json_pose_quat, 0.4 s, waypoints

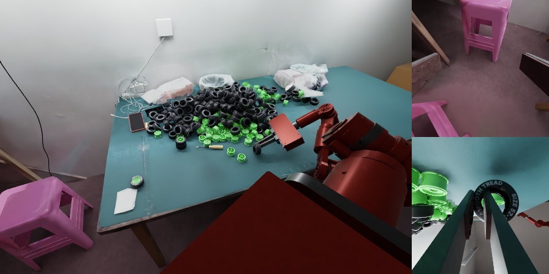R 364 -593 41, 47 65 -59, -82 58 -1, 9. L 548 409 -123, 76 2 -65, 2 -100 0, 94. Base. Head -42 42. Camera 96 -39 611, 55 -50 -67, -67 -74 0
{"right": {"position": [0.364, -0.593, 0.041], "rotation": [0.404, -0.413, 0.790, 0.202], "gripper": 0.009}, "left": {"position": [0.548, 0.409, -0.123], "rotation": [0.006, -0.909, -0.007, -0.417], "gripper": 0.094}, "base": [0.000, 0.000, 0.000], "head": [-0.732, 0.734]}

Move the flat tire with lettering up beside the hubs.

{"right": {"position": [0.363, -0.594, 0.031], "rotation": [0.401, -0.405, 0.796, 0.206], "gripper": 0.000}, "left": {"position": [0.548, 0.410, -0.123], "rotation": [0.006, -0.907, -0.006, -0.420]}, "base": [0.000, 0.000, 0.001], "head": [-0.732, 0.732]}
